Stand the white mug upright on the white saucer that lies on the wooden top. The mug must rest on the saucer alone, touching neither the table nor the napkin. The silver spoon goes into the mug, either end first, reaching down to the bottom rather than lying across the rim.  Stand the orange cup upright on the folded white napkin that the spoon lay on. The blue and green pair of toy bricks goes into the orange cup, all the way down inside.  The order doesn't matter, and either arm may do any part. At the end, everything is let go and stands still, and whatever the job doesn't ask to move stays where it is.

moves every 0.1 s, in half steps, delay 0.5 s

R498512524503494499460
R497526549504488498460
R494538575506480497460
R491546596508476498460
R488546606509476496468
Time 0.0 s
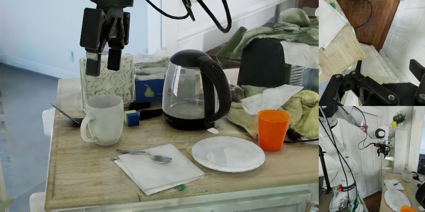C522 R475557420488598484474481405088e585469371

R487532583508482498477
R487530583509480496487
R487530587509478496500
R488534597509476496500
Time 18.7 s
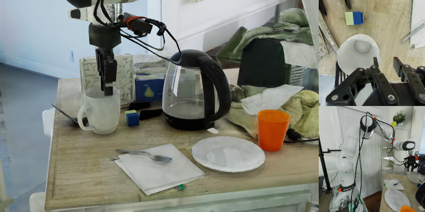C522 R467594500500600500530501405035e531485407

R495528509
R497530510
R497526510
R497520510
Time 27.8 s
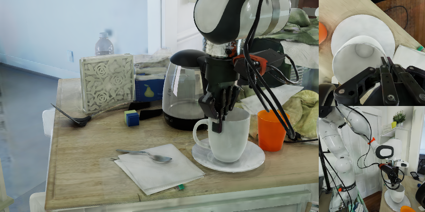C522 R533601463500600500433500426015e581468378

R479378509479488469500
R451414520479488467500
R427462527481488468500
R412514528479488469500
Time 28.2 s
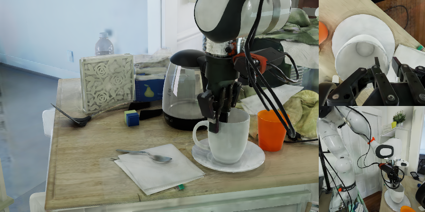C522 R533598462503600498434500425030e582469377

R427538523480492475500
R424554528480494475500
R421556529480494475500
R411556530478492474500
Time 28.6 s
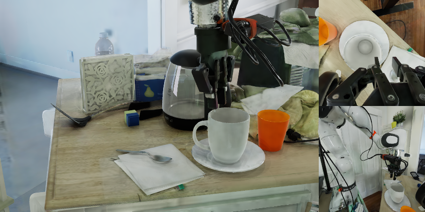C522 R529583464514599492439503421030e579468378

R423546525480492479500
R419552525480492479500
R419558525478490478500
R412562525475490479500
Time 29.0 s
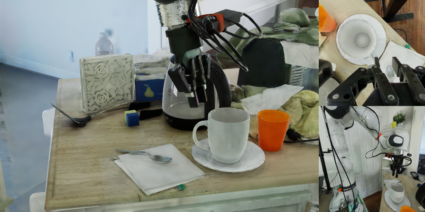C522 R518588467527595486442504418030e562470388

R424556521479490484500
R421562521478490483500
R425564519478490483500
R424562516478490483500
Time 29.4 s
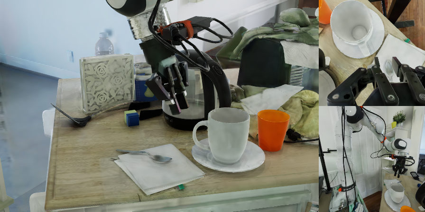C522 R510593469536591482445506417030e548474396

R428562516478490485500
R441554510481492489500
R449550508482494492500
R457544503482494492500
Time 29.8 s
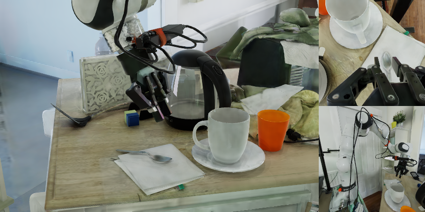C522 R500599473547586478449506414030e533483404

R459540499482494494500
R462540499484496495500
R464540495483496497500
R466540494483496497500
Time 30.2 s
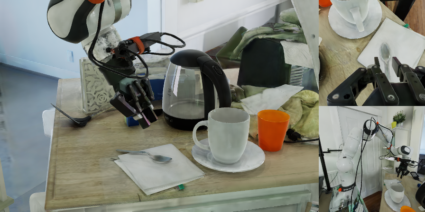C522 R494603475552582476451506413030e525490408

R466540494483496497500
R469540494483496497500
R474538492484498500500
R478534490486498501500
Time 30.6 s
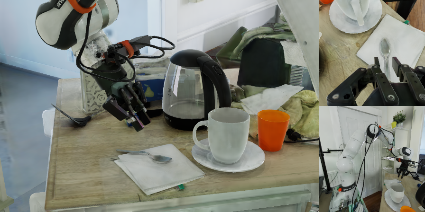C522 R491605477556579475453506412030e520496411

R484532488487498502500
R485528487486498504500
R486528488486498504500
R487528486486498504500
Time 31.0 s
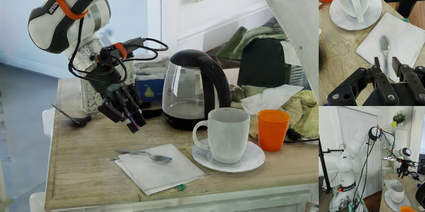C522 R488606477558577475454506412030e517499412

R490526490487500502500
R494520494493500500500
R496512500
hold
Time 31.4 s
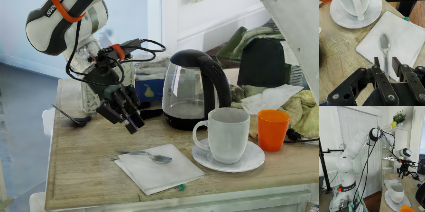C522 R487607477558577474454505411030e516501413

R498496499
R498492499
R501494498
R502496497
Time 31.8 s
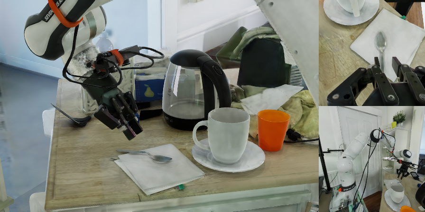C522 R486611476558576471454500411030e515503415

R502498497
R502498497
R504498498
R504498498
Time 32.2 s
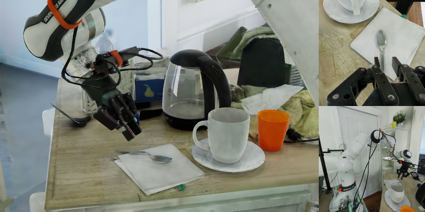C522 R486611476558576471454500411030e515504415

R502498497
R504498498
R504498498
R504498498
R505498496
R505500496
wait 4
R496502502
R496502502
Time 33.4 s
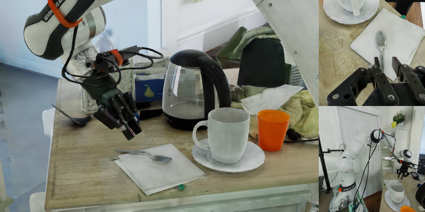C522 R486610476558576470454500411030e515504415

R503522499
R507544495
R511556493
R513560494
R509550496
R504540500
R501530503
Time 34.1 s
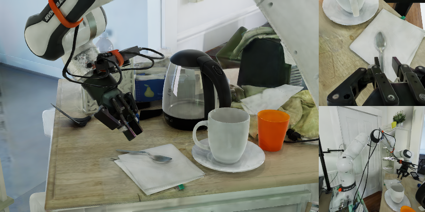C522 R487612475558576470454500411030e515503415

R497524505
R497520505
R496516507
R496516507
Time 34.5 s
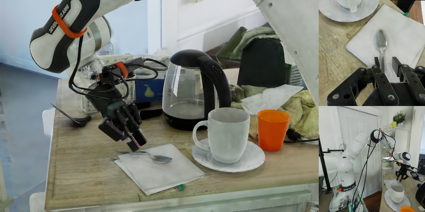C522 R489618474558576470455499411030e515504415

R494514506
R494514506502500501469
R496514507500500500470
R497510505500500500472
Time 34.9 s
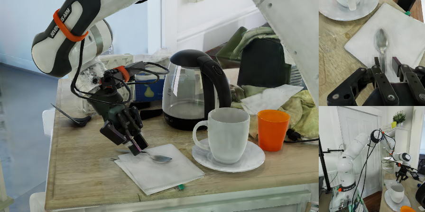C522 R490619473558576470455499411030e515504415

R495506504500500500481
R495502504500502500491
R495500504500502500495
R495492504501500503495
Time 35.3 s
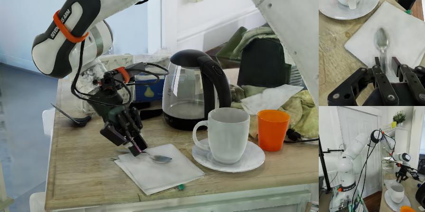C522 R490620474558576471455500411014e515504415

R495484504501498505495
R498466503504496514495
R499446502507494520495
R506410497509490533495
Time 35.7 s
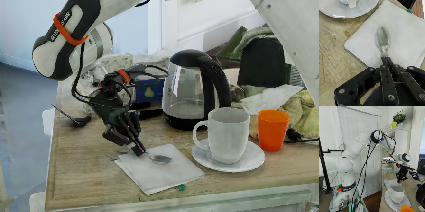C522 R489621474558576471454500411006e515505415

R518380489510488543495
R536358481511484550495
R548352472510482554495
R569358464510480554495
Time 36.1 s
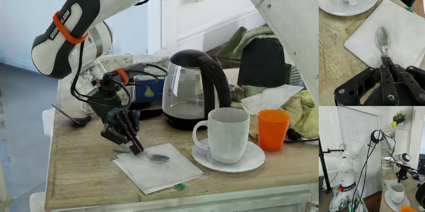C522 R487620476555579473455501411006e517501414

R582370457510480554495
R600386454512480555495
R609400452511478557495
R618414450513478558495
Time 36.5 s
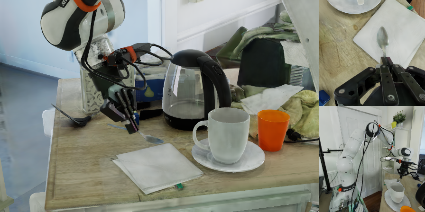C522 R486603479538591482459499409006e528488407

R622422448514478556495
R618440448515478555495
R609454447515478550495
R586468450514480545495
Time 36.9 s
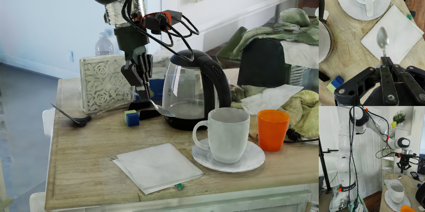C522 R496585479515599491466497406006e551473395

R578482453514480540495
R571492458513480537495
R563498462512482535495
R552498465511484529495
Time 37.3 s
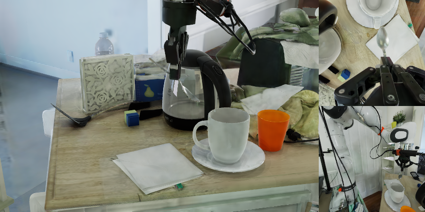C522 R513574478490599498473496404006e574468381

R541500468510486527495
R530502471509486521495
R524504475508486518495
R518504476507488516495
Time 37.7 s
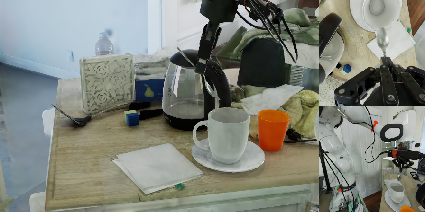C522 R527571475472596503479497402006e590471370

R516506479508488514495
R514506480508488514495
R515506481508488514495
R514504480508490514495
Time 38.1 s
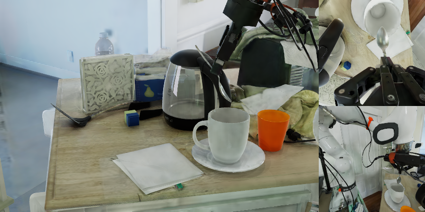C522 R532571474464593504481497402006e597473366

R509502480507490511495
R504502481507490508495
R499502481505492507495
R497502482506492506495
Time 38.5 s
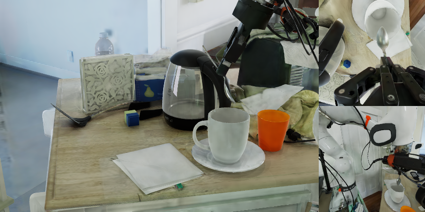C522 R535572474460591505483498401006e600474364

R497504482504492505495
R498504483504492505495
R499502486504494505495
R499500490502496504495
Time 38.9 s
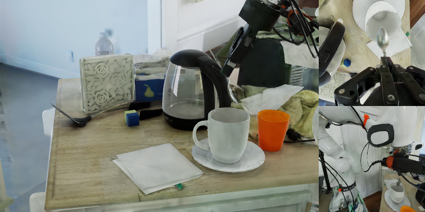C522 R536572474458590505484498401006e602475363

R500498496
R499498497
hold
hold
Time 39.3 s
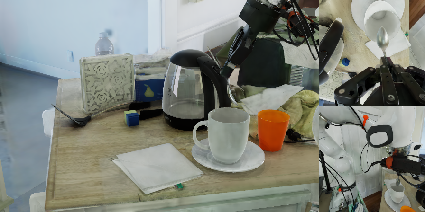C522 R536572472456590505486499401006e603476362

hold
hold
hold
hold
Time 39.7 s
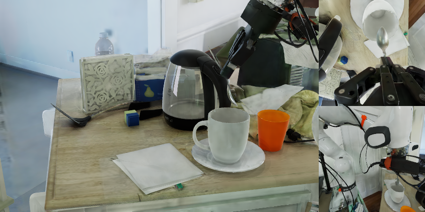C522 R536572471455589506487500401006e604476361

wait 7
R501498503
R501498503
R501518503
R501538503
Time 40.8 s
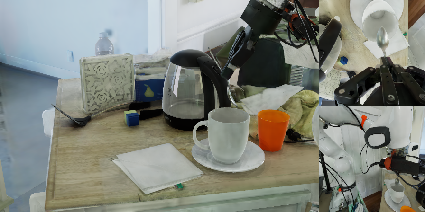C522 R536573471456589506487500401006e603476362

R501568503
R497590498
R493590496
R492588493
R491578495
R493568496
R493558496
R493544496
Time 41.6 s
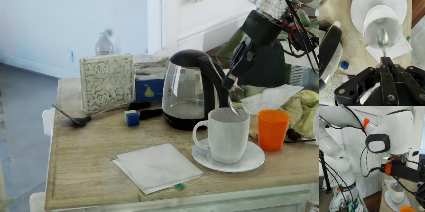C522 R537582472456590506486500401006e601475366

R493536496
R494532494
R494528494
R492528493
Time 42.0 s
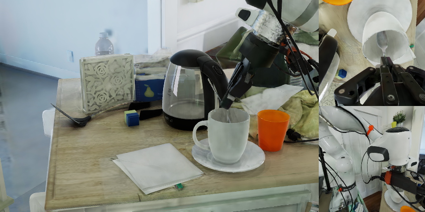C522 R537592472456590505486499401006e599473373

R492526493
R492526493
R492522493
R492516493
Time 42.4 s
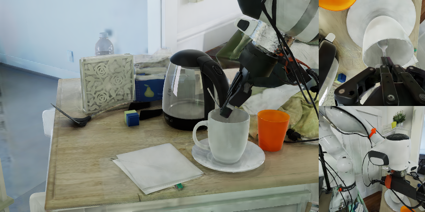C522 R537597472457590505486499401006e597472377

R492512493
R492508493
R493506492
R493506492
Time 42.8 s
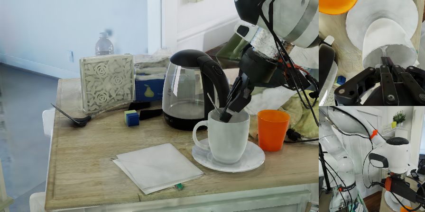C522 R537599472457590505486499401006e596472379

R493504492
R492504493
R494500494
R495498497
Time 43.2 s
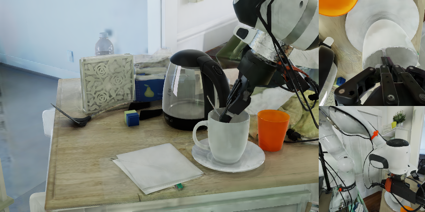C522 R537600472457590505486499401006e596472380

R497496498
R497494501
R497496501
hold
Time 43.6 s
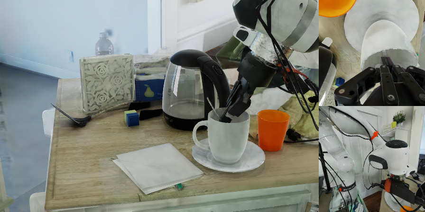C522 R536601471457590505487500401006e596472380

hold
hold
hold
hold
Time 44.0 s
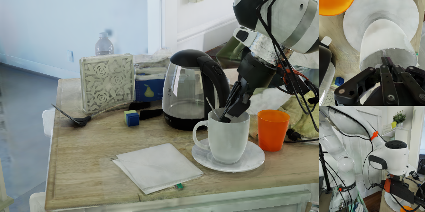C522 R536601471456589506487500401006e597472380

R500500500500500500517
R502500501500500500517
R502500501500500500516
R502500501500500500507
R505476499501502491500
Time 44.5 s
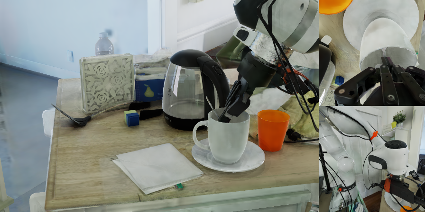C522 R536601471455589506487500401006e597473380

R510454499502506485500
R535426504500512472509
R557410501499516462509
R585430505498518460508
